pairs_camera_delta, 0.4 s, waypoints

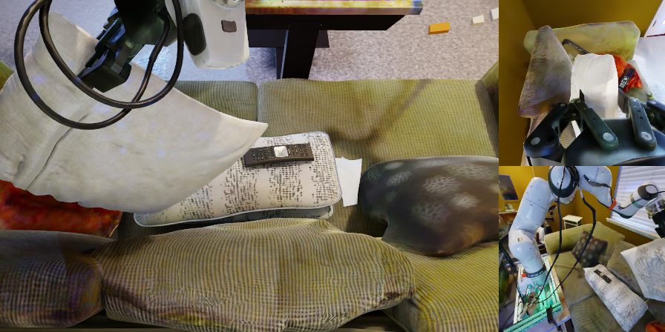R -191 -125 418, -76 26 60, 11 -86 50, 53. Camera 982, 0 -45 -89

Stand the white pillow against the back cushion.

position x=+10 y=+84 z=-13 rotation rx=+9.1 ry=-8.1 rz=-9.2 grip=-39
